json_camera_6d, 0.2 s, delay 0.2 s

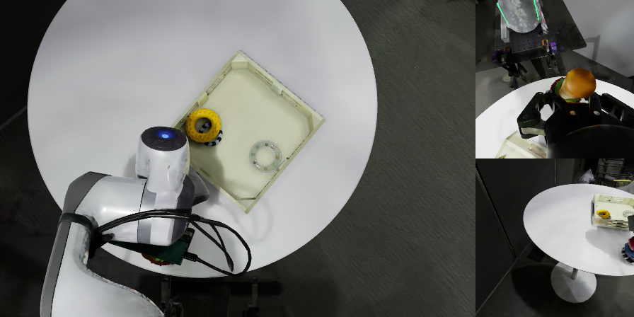R -172 195 832, -17 67 72, -95 -30 5, 65. Camera 963, 0 -12 -99
{"arm": {"position": [-0.172, 0.195, 0.832], "rotation": [-0.250, 0.680, -0.689, -0.953, -0.298, 0.052], "gripper": 0.065}}

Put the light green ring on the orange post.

{"arm": {"position": [-0.171, 0.194, 0.833], "rotation": [-0.250, 0.680, -0.689, -0.953, -0.297, 0.053], "gripper": 0.025}}
